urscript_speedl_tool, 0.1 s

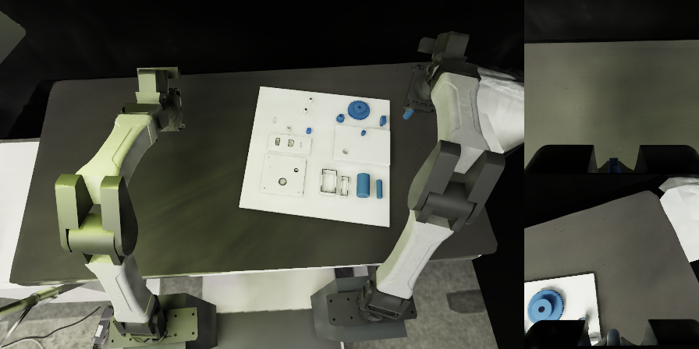R 373 772 513, 13 86 49, 96 1 -27, 13. L -241 803 494, -2 77 63, 100 0 3, 7. Camera 877, -1 92 40, 100 1 0

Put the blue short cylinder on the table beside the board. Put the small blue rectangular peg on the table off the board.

speedl(in_tool([-0.022, 0.010, 0.064, 0.03, -0.03, -0.03]), a=5) # right
rq_move(255) # right
speedl(in_tool([-0.056, -0.084, 0.048, 0.06, 0.01, -0.07]), a=5) # left
rq_move(255) # left
